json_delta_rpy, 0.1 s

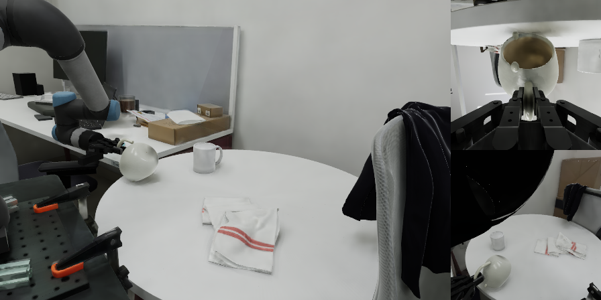R 398 416 91, 42 -91 -4, 91 42 0, 11. Camera 78 -531 429, 60 73 -32, 78 -62 5

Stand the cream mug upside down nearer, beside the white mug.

{"arm": {"position": {"x": -2.4, "y": 5.7, "z": -6.2}, "grip": 0.00}}
